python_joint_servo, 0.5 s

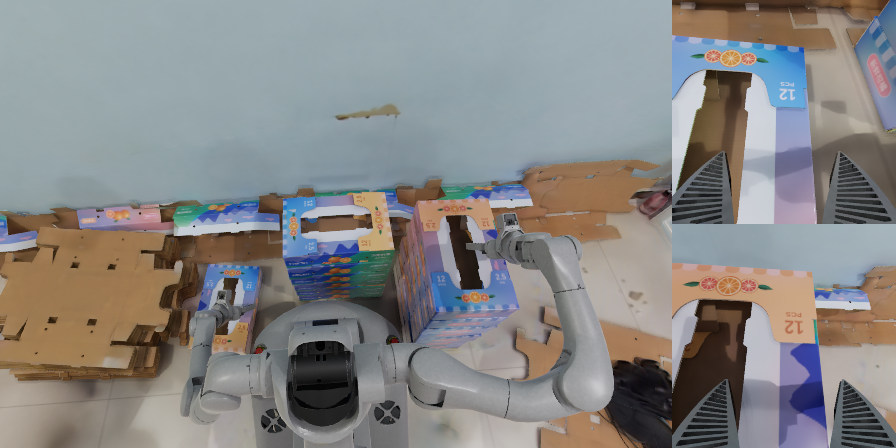R joints -163 -68 127 -111 110 -72 -13, 379 -551 652, 48 -9 -87, -4 -100 8, 118. L joints 65 27 -6 -85 -14 44 -24, 416 379 121, 46 -16 -87, -13 -98 12, 118. Camera -142 -30 1746, 50 -2 -86, -7 -100 -1
right.servo_j([-2.847, -1.193, 2.220, -1.932, 1.925, -1.264, -0.227])
right.gripper.move(0.118)
left.servo_j([1.135, 0.477, -0.112, -1.477, -0.252, 0.763, -0.416])
left.gripper.move(0.118)

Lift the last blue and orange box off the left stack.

right.servo_j([-2.851, -1.192, 2.224, -1.934, 1.927, -1.268, -0.231])
right.gripper.move(0.120)
left.servo_j([1.026, 0.450, -0.049, -1.275, -0.217, 0.655, -0.416])
left.gripper.move(0.114)
